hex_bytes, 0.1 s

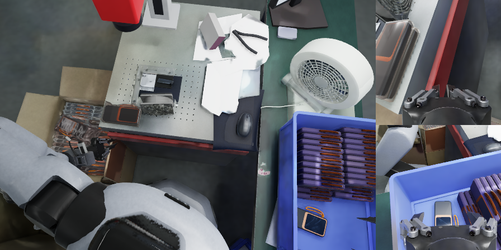R 482 747 -100, -53 82 21, 37 0 93, 87. L -304 985 225, 39 79 47, 18 43 -88, 15. Camera 937, 0 96 29, 100 0 0

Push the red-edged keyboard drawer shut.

80080080080080080007A8037F17A58008008008A1
